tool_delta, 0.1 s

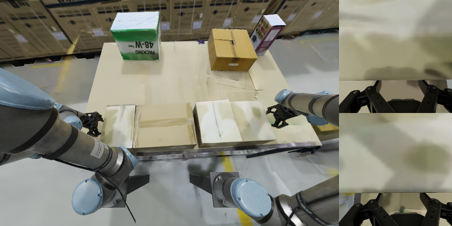R 684 799 326, -32 95 -2, -6 0 100, 88. L -455 807 274, 32 95 2, 5 0 -100, 87. Camera 905, 0 90 44, 100 0 0

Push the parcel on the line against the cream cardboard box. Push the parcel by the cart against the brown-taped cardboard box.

R507500501500500500500 L507500503500501500499
